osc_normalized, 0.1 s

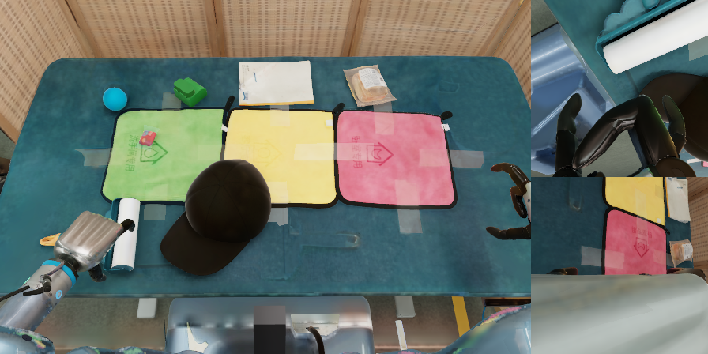R 301 -394 233, 48 51 -71, 83 -1 55, 96, tips -18 78 133, -24 158 136, -35 86 99, -47 84 79, -64 80 72. L 246 305 101, -10 -34 -94, 93 -37 4, 95, tips 36 76 129, 48 157 129, 46 83 83, 57 81 65, 70 83 52. Camera -5 4 844, 50 1 -87, 1 -100 0

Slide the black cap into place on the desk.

[0.000, 0.000, 0.000, 0.000, 0.000, 0.000, -0.99, 0.000, 0.000, 0.000, 0.000, 0.000, 0.000, 0.000, 0.000, 0.000, 0.000, 0.000, 0.000, 0.000, 0.000, 0.000, -0.016, -0.025, -0.052, 0.027, 0.025, -0.023, -1.00, 0.000, 0.000, 0.000, 0.000, 0.000, 0.000, 0.000, 0.000, 0.000, 0.000, 0.000, 0.000, 0.000, 0.000, 0.000]
